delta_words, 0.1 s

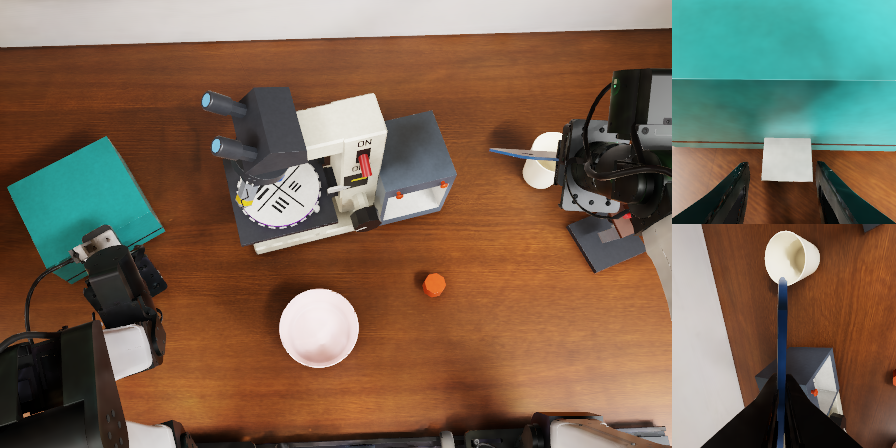R 298 625 337, 1 84 54, -5 54 -84, 4. L -338 863 268, -44 65 62, 82 1 57, 43. Camera 888, 1 93 37, 100 -1 0

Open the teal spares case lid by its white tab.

R right 0 close 4 L left 3 up 7 away 8 tipaway 1 cw 1 open 1
